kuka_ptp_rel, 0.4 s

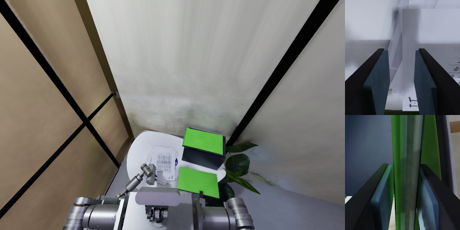R joints 78 -88 25 32 -105 -85 63, 218 -324 40, 97 -18 -14, -14 2 -99, 17. L joints -96 -111 135 -86 1 94 -137, 324 95 72, 0 -24 -97, 100 -1 0, 19. Camera -55 -36 1362, 67 -1 -74, 2 -100 3

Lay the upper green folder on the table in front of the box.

R: GRIP(40.1)
L: GRIP(18.6)
